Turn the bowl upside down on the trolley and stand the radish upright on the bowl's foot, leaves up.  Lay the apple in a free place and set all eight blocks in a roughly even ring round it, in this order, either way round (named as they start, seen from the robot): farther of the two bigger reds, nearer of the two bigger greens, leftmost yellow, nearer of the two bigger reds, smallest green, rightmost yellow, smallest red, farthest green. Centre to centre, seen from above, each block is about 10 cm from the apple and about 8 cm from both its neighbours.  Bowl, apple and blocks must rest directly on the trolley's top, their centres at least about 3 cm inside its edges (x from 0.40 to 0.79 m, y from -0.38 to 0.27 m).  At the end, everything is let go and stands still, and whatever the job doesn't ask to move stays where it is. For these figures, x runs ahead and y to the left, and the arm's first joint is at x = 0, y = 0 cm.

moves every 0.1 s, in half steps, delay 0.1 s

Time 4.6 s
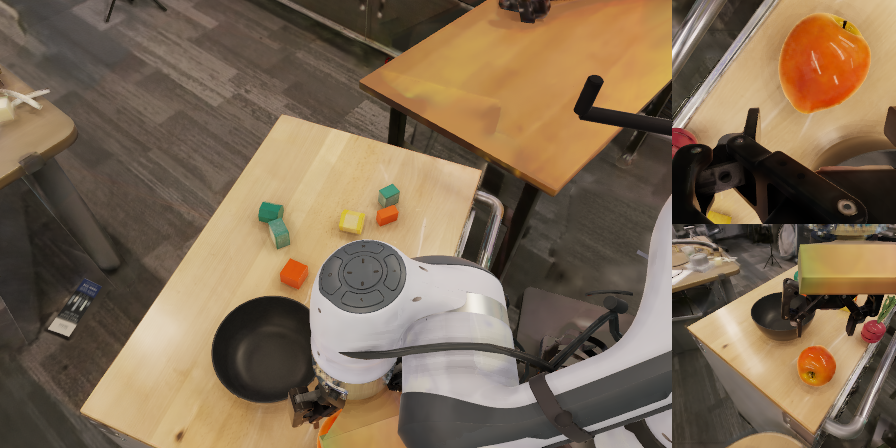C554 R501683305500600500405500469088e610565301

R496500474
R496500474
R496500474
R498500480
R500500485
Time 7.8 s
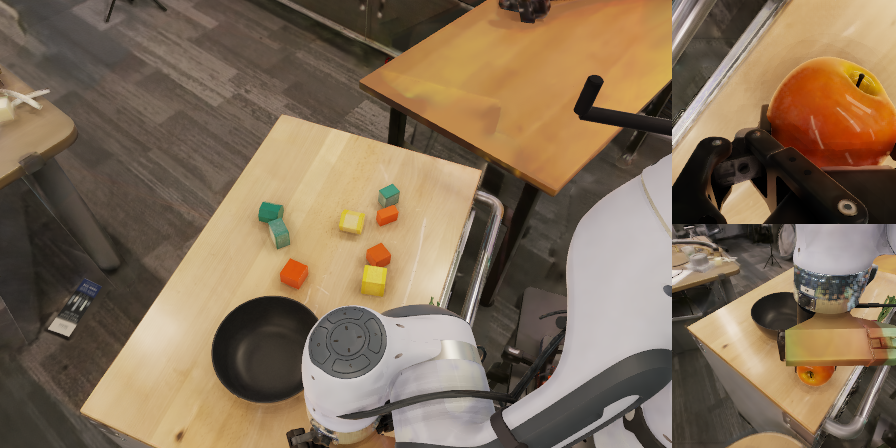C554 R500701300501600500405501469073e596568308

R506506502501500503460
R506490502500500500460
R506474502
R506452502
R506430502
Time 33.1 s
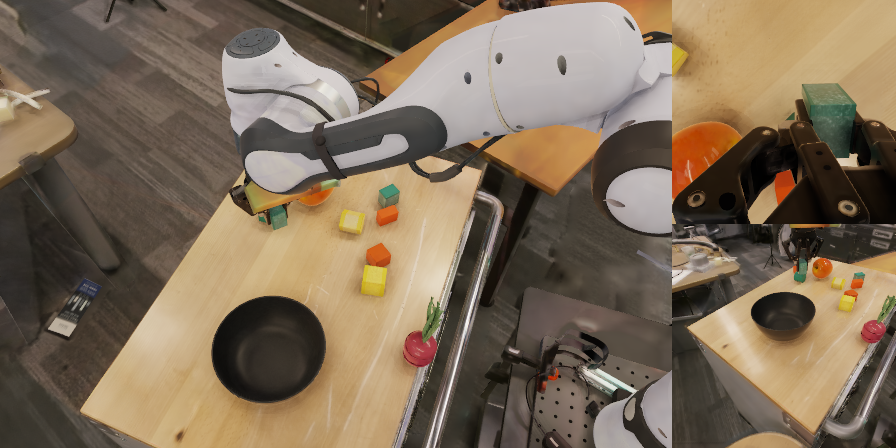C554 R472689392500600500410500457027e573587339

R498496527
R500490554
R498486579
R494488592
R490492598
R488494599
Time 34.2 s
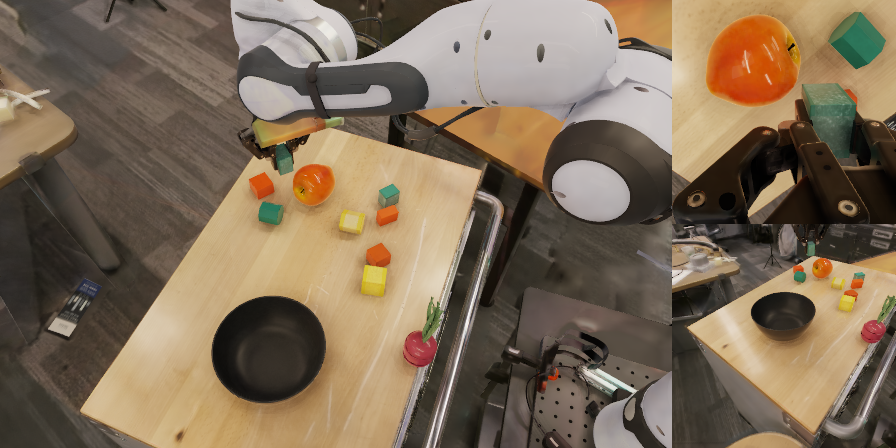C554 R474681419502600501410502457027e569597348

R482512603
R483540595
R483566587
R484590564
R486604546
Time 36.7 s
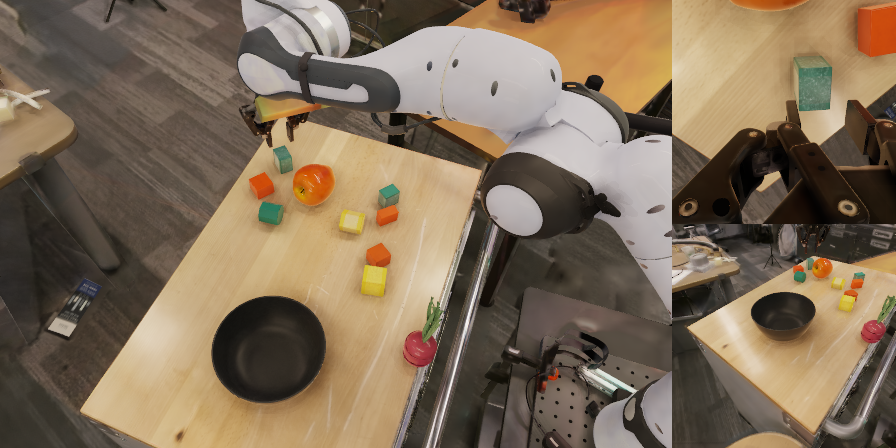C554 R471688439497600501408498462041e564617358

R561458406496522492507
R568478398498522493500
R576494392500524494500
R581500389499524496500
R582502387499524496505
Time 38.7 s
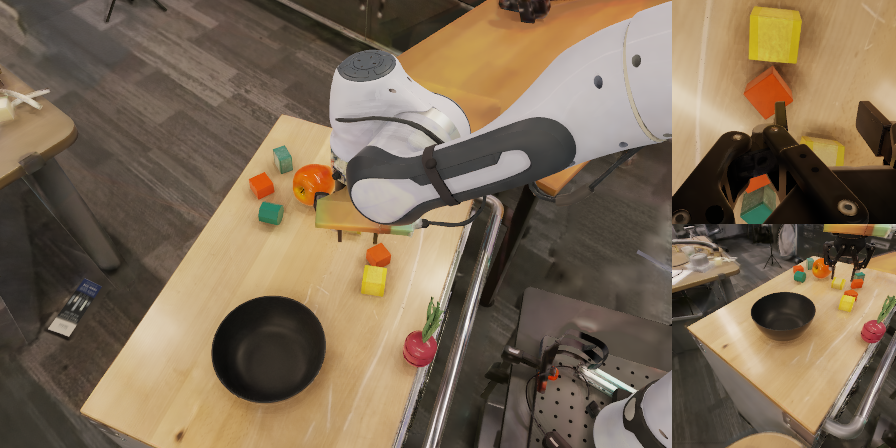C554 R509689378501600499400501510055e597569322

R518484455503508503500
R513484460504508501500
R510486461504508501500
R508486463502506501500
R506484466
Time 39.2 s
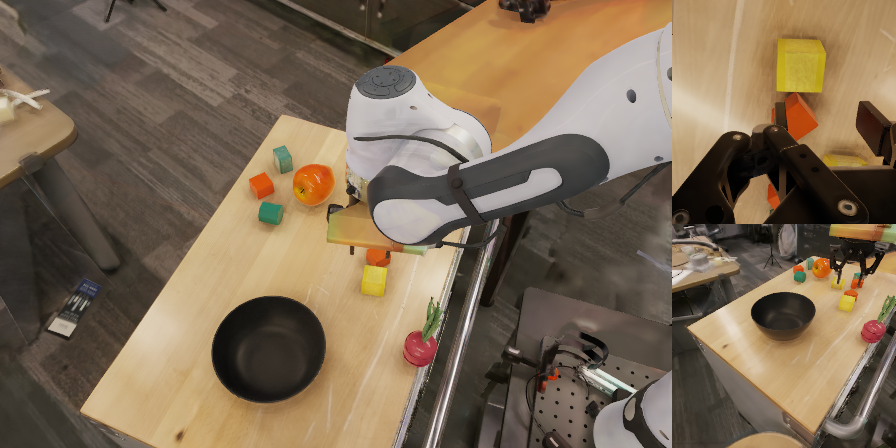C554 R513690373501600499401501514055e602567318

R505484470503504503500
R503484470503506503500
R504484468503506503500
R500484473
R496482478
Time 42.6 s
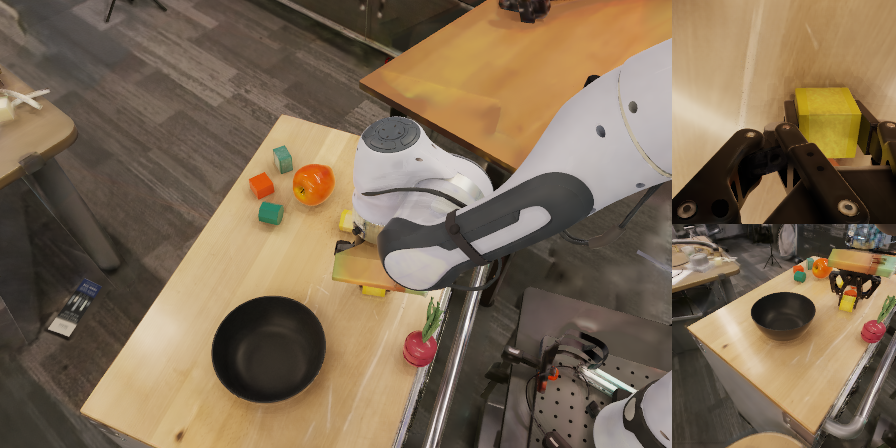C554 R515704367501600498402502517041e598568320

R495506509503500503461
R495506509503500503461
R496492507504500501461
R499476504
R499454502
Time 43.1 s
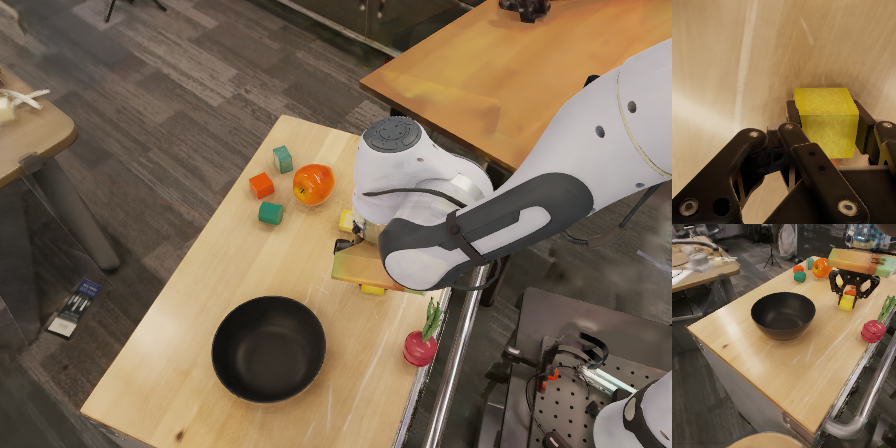C554 R514703368500600500402501518039e598568320

R499432502
R500412500
R505402497
R506424494
R509448492
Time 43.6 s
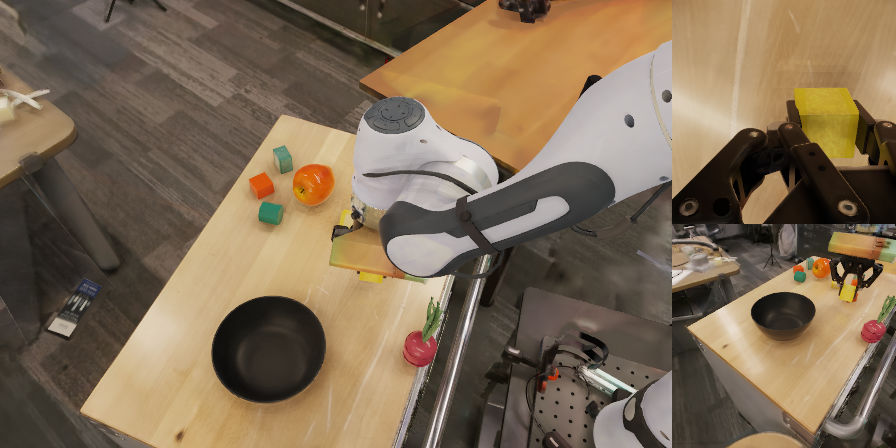C554 R513693369499600501402499518039e602567317

R509472492
R507484492
R507488492
R507488492
R504486495
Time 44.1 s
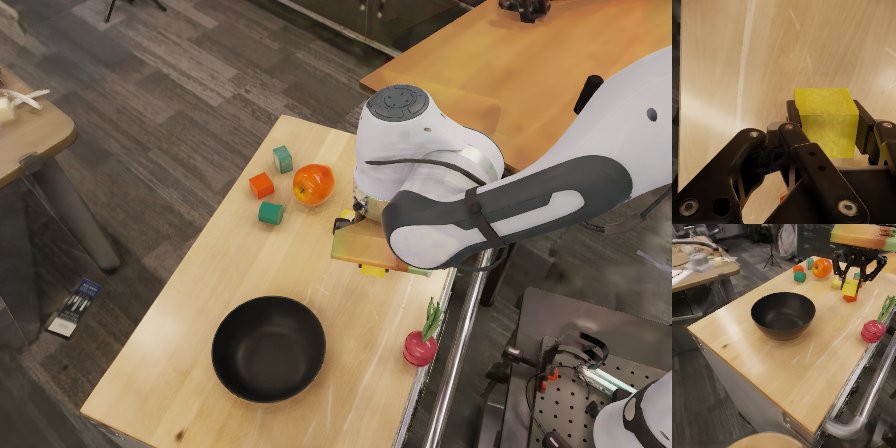C554 R514691368500600501402499518039e604566316

R499488496
R499490497
R499496497
hold
hold
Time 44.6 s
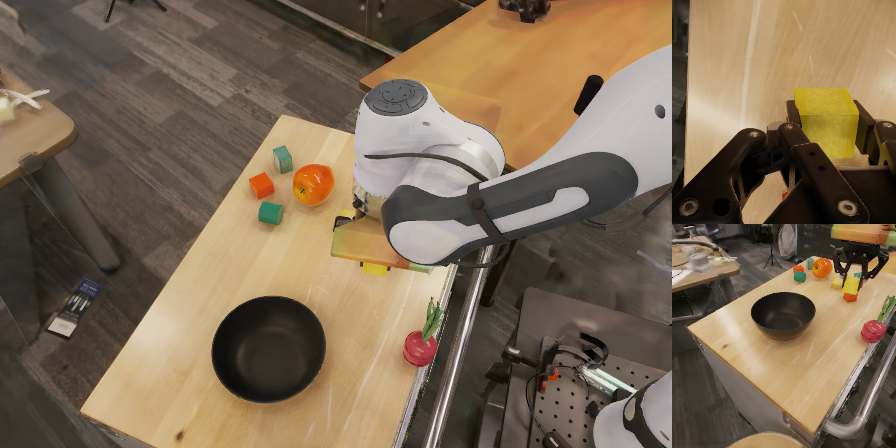C554 R514689368501600501402500518039e605566316

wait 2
R490498524497496501490
R482492551497492501490
R474488576497490501490
R466488588498488499490
R462492593498486499490
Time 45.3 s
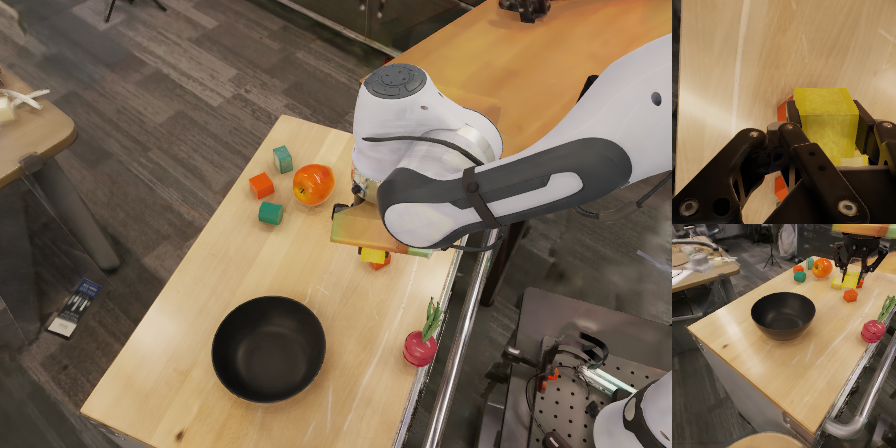C554 R513686374500600501401500515039e604566317

R462496595498486499490
R461498597498486499490
R461498597496486499490
R459498596496484499490
R459496596496484499490
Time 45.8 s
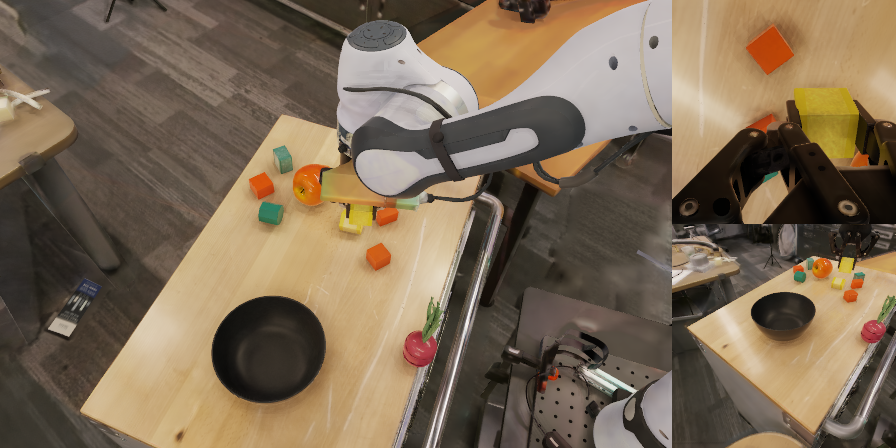C554 R508682392500600502400500508039e597570324

R457498596496484499490
R458498594496486501490
R457500596496486501490
R457500596496486501490
R457500596496486501490
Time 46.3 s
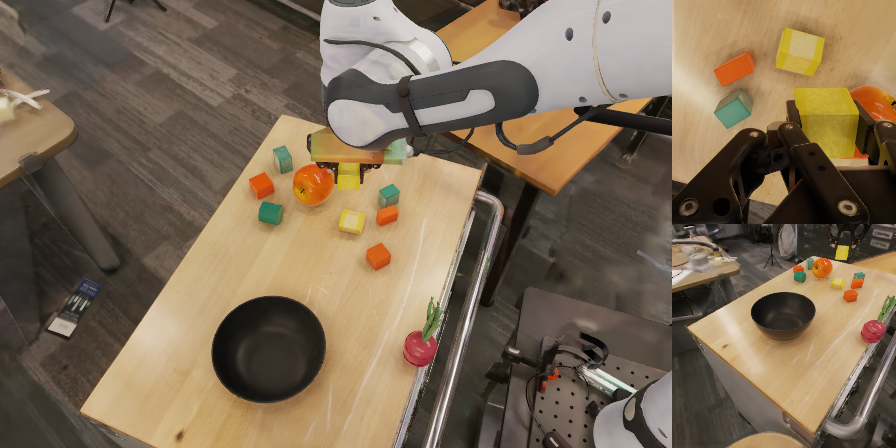C554 R503679407501600502400501501039e590574331

R455500595495486503490
R455502597493486502490
R455502597493486502490
R454504599495486503490
R454506601495486503490
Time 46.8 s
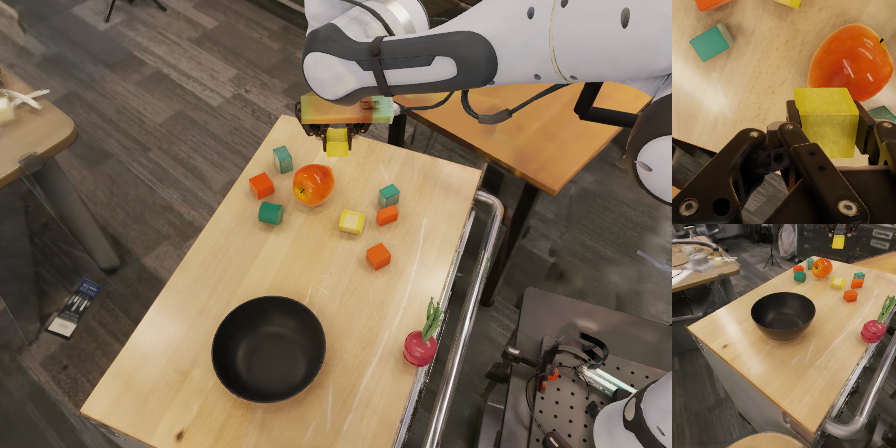C554 R498674424501600502400501493039e582582341

R454514601495484503490
R456520601495484503490
R458546594495486503490
R461570584495486503490
R468594563495486503490
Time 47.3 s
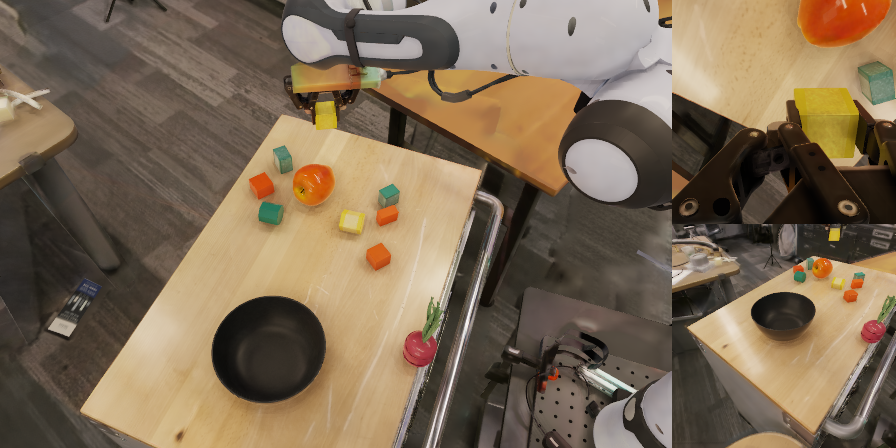C554 R492675439502600502401502485039e575594350

R473608546494486505490
R480612529494486505490
R482612524496486507490
R485602521498488508490
R486594517500492508490
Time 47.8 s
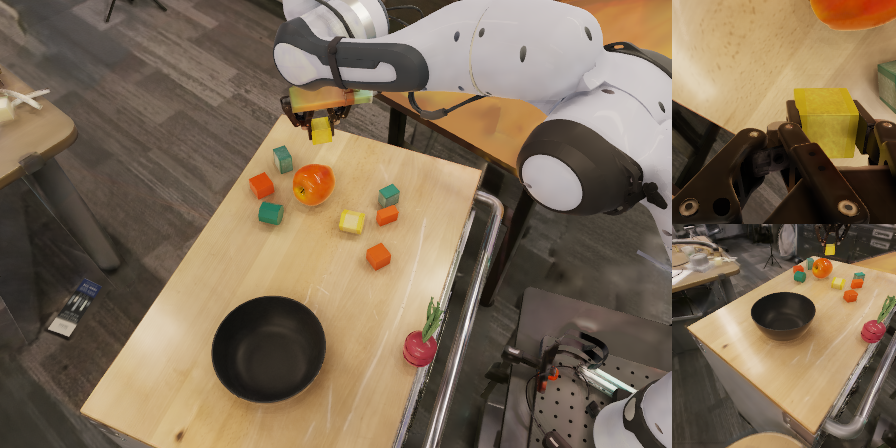C554 R491690443504600501402504479039e570604356

R489580515499494510490
R490570512499496510490
R493552508497498510490
R496538505498498508490
R496528505498498508490
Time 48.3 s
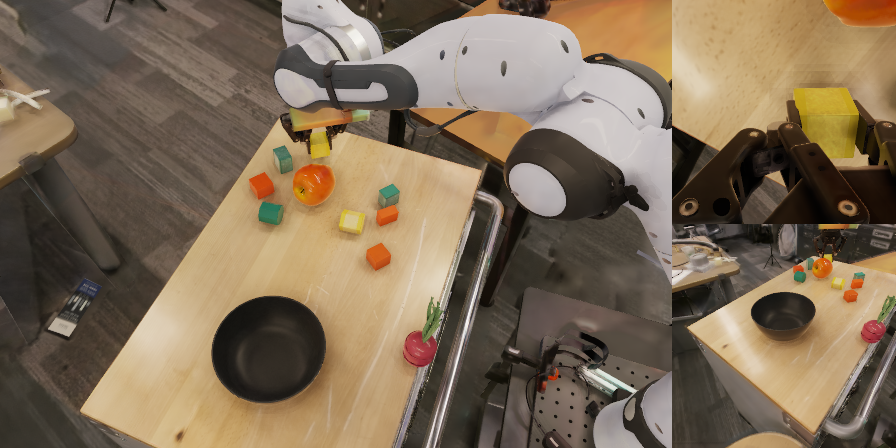C554 R490700444504600501403504477039e568608358

R496524505498498508490
R496524505498498508514
R496526505498498508514
R498524506498498508514
R499520502498500506508
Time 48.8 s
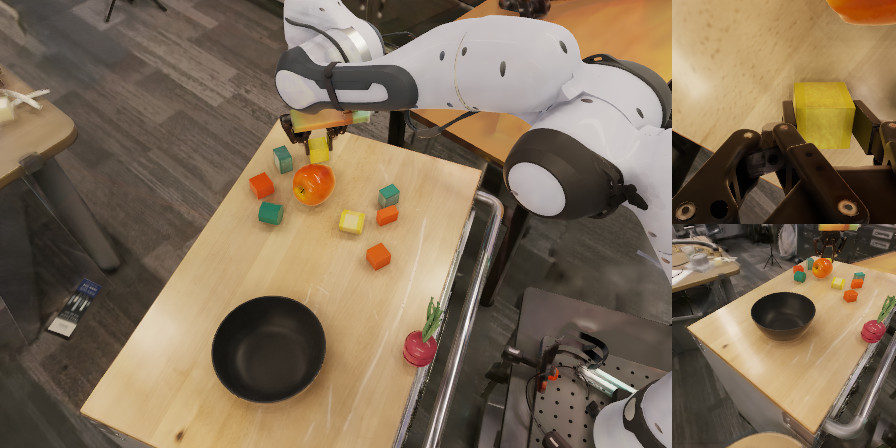C554 R489702445502600501403502476049e569608358

R500490500
R499458497
R500428494500498500500
R504404489500496500500
R522400469499494497500
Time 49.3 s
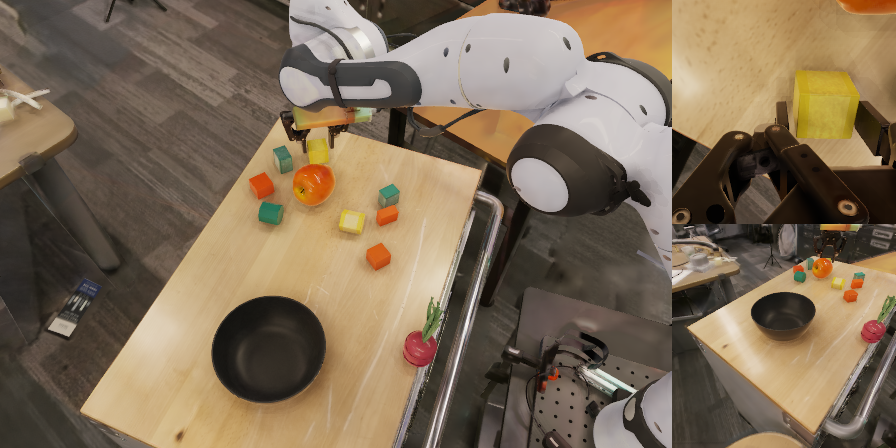C554 R488698446498600502403499475053e570606358

R536406451497492497500
R556432429495492494500
R569452413495492494500
R579470403496492492500
R581478402497492495500
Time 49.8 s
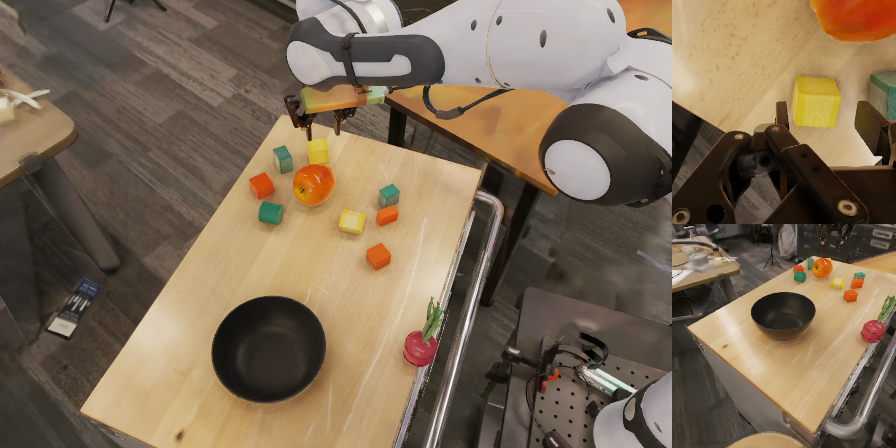C554 R494687438498600500404498471053e576595352

R581482402501492496495
R581484402501490496495
R581482402503490497495
R581480404503490497500
R579480408505492497500
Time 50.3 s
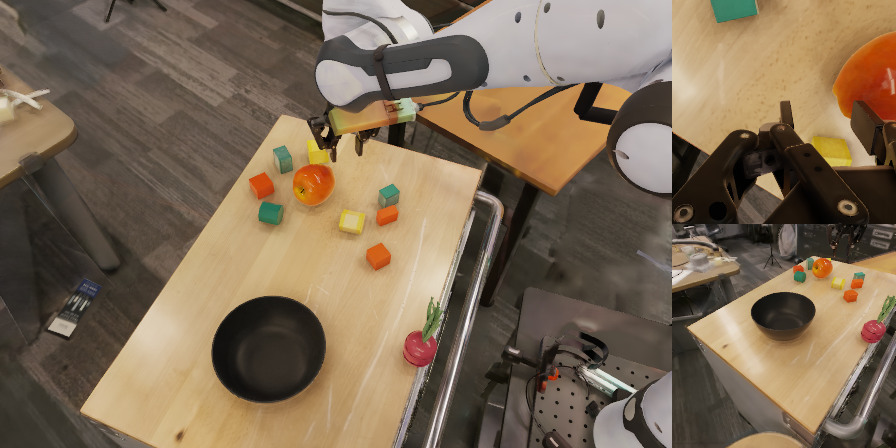C554 R504686424499600498406499466048e584582343

R580480412505492497500
R562480436505494497500
R558482443505494497500
R552484449505494497500
R546488454505494497500
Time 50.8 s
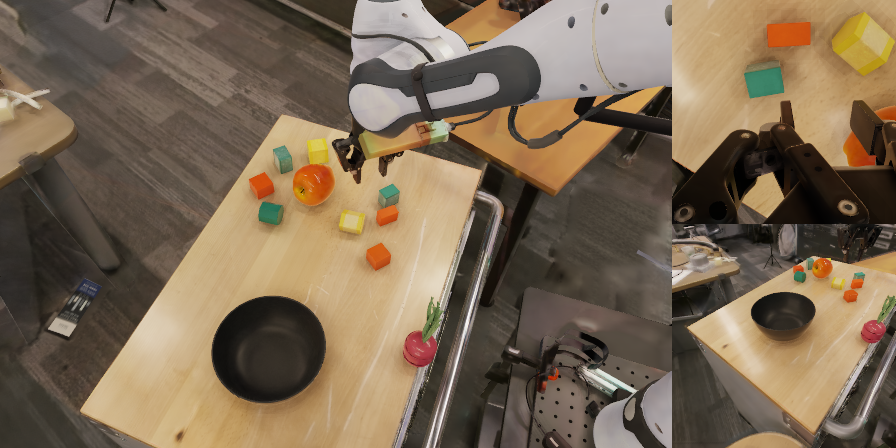C554 R515685410499600497407498462047e593573334

R537486463507494498500
R530492472507494498500
R526496479507494498500
R524498482505496497500
R521498488505496497500
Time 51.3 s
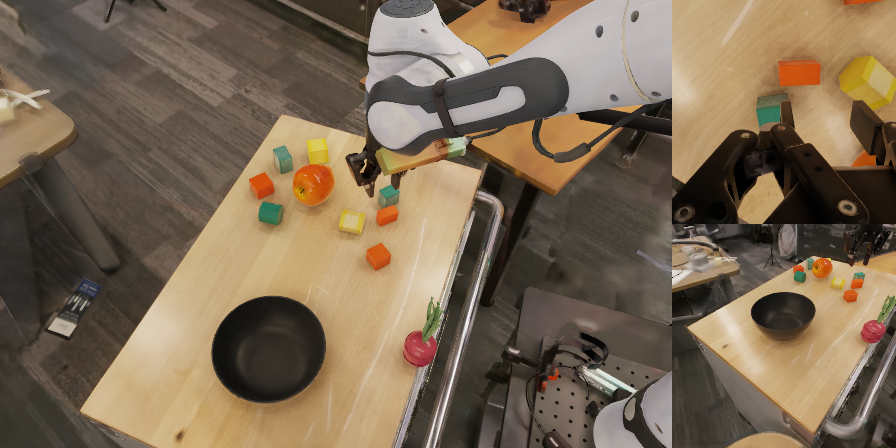C554 R519687405499600497408498460047e597571330

R518496489505496497500
R516496490507496498500
R516496490507496498500
R513494492507496498500
R512488495507498498500
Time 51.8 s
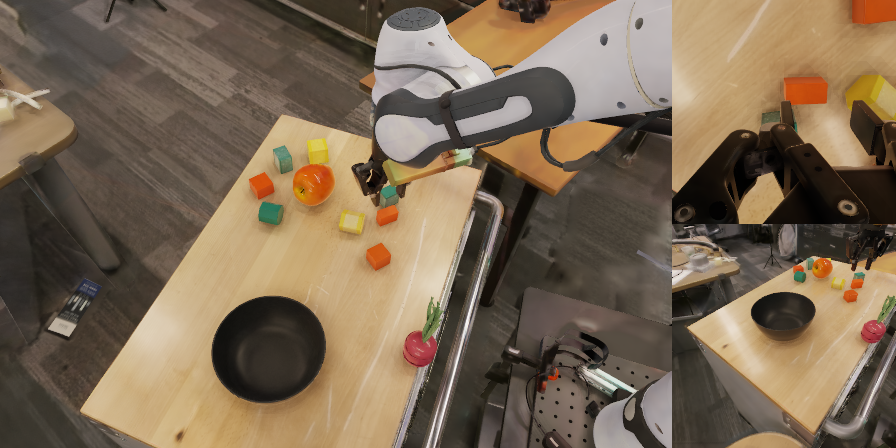C554 R521690402499600497409498459047e598570328

R509484499505498497500
R508482502505498497500
R505482504505498497500
R505484504505498497500
R506486502
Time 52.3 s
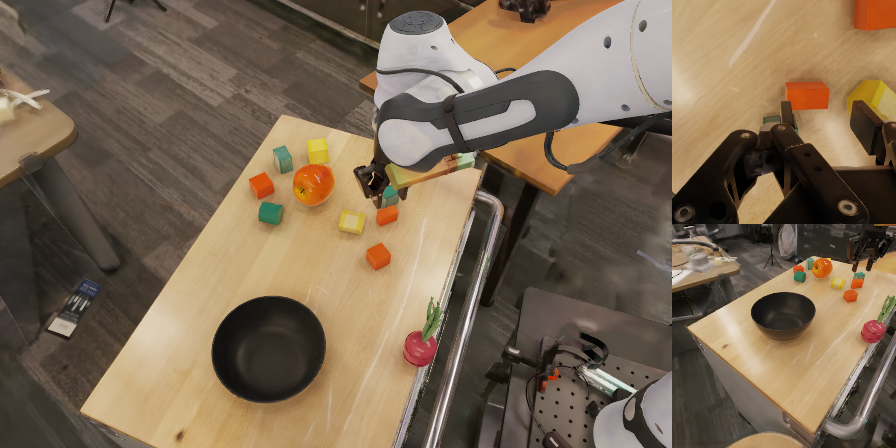C554 R522689402499600499409499458047e599570328

R506490502
R506494500
R506498502
hold
hold
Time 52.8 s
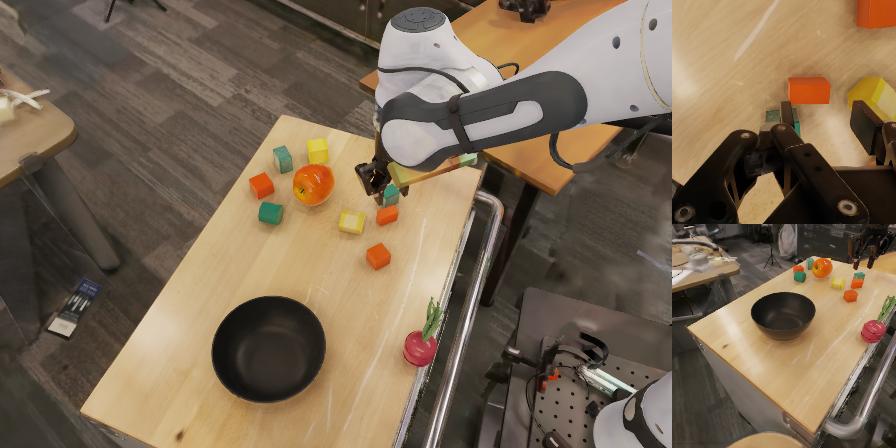C554 R522688402500600500410500457047e600569327

hold
hold
hold
hold
hold
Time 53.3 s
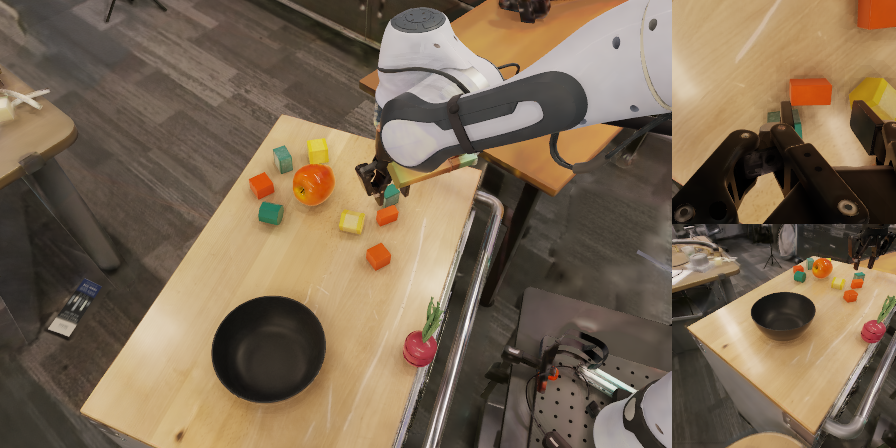C554 R523688402500600500409500458047e599569327

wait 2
R497524501
R497548501
R497568501
R495578503
R492574506
R491564508
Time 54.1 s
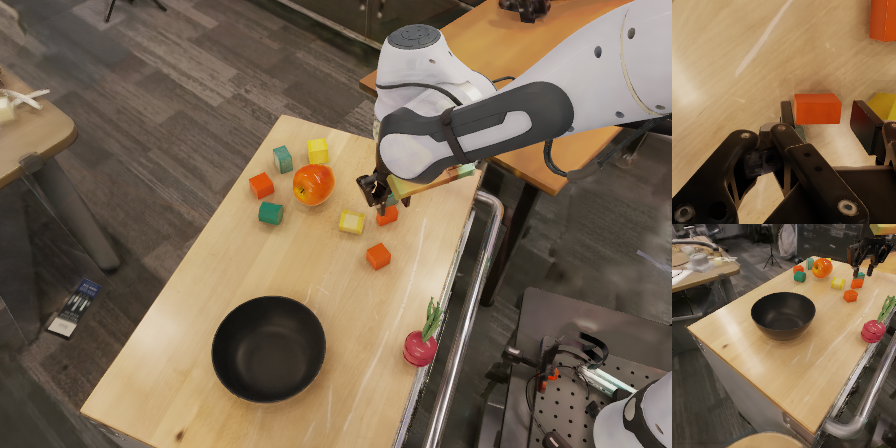C554 R524697401502600498409501458047e597571329

R489550507
R491542508505500506500
R491528508505500506460
R492520506503500505460
R492512506503500505460
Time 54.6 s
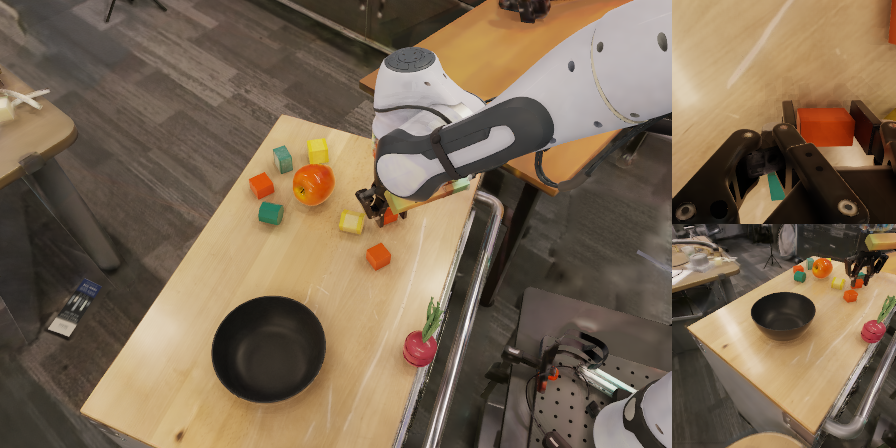C554 R523703401502600499409501458041e594573332

R492510506503500505463
R492510506503500505463
R492512506503500505463
R494496505
R496480501
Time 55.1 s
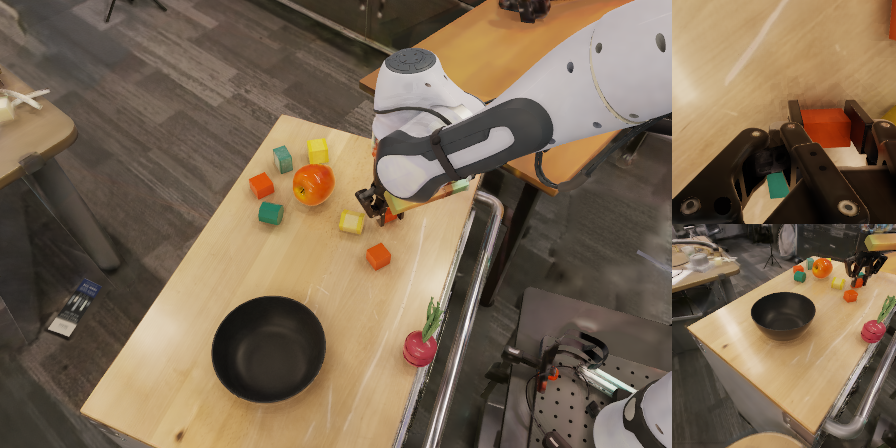C554 R523703402501600500409501458037e594573332

R498458499
R498436499
R499416497
R502404494
R504424493
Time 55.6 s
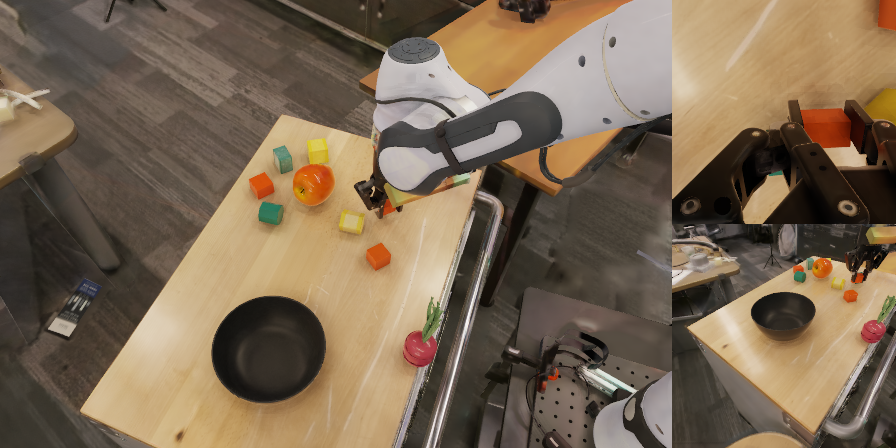C554 R522696403499600501409500458037e596571330

R505448491
R507470492
R505484491
R504488493
R504488493
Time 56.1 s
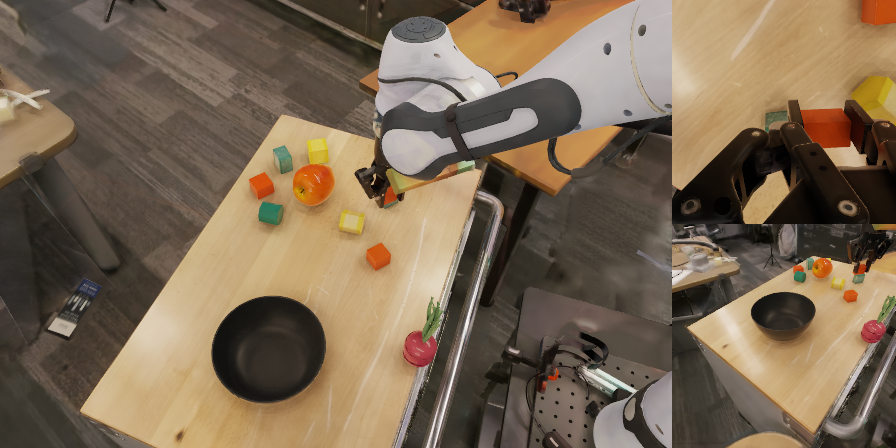C554 R522691402499600501409500458037e599570327

R504486495
R501488498
R501490498
R499496497
hold
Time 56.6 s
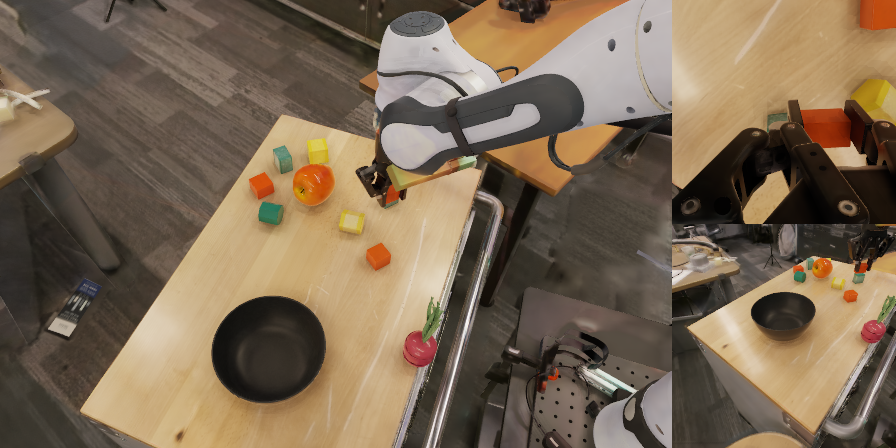C554 R523689402500600500409500458037e599569327

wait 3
R473500494500504500490
R443498486500508500490
R418496481500512500490
R404496480500514500490
R398500483498514499490
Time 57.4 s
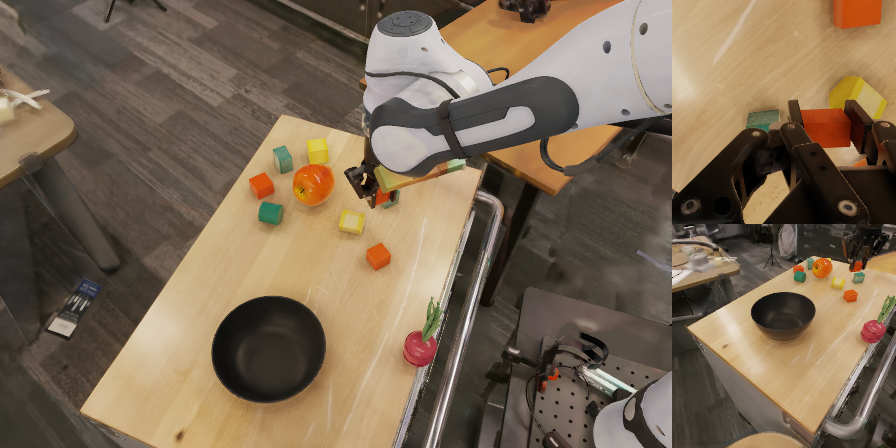C554 R516687399500600500408500460037e597570327

R397504487499516497490
R399506489499516497490
R396508490499516497490
R398518491501516498490
R400526492501516498490
